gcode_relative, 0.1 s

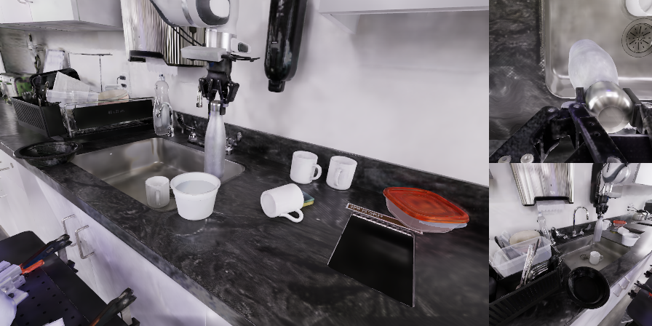R 630 15 348, 0 2 -100, -1 100 2, 42. Camera 31 -470 490, 79 48 -38, 55 -83 8

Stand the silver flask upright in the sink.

G91 G1 X4.1 Y-1.6 Z-18.7 A-0.1 B0.1 C0.2 S2.0
